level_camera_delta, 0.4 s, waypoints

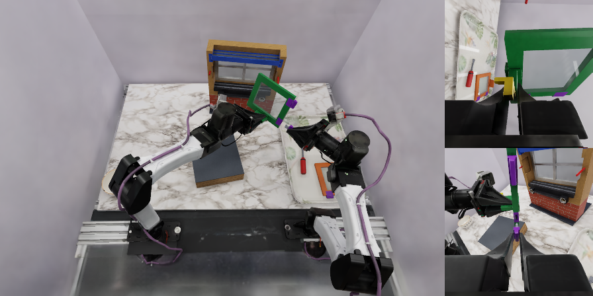R 241 653 443, -69 0 73, 69 30 66, 9. L 138 665 507, 68 26 69, 19 -97 17, 12. Camera 949, 0 87 50, 100 0 0

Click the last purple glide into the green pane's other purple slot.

R499497500501500500491 L500501500500500500488
